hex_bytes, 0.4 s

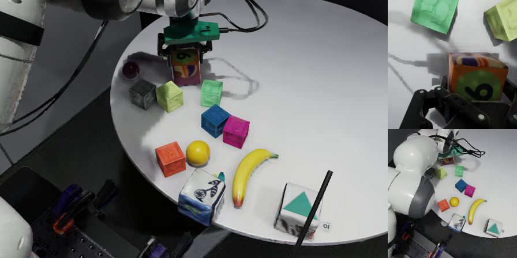R -25 700 831, 0 100 0, -99 0 -15, 88. Camera 754, 0 77 64, 100 0 0

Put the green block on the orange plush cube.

809800749800800800011
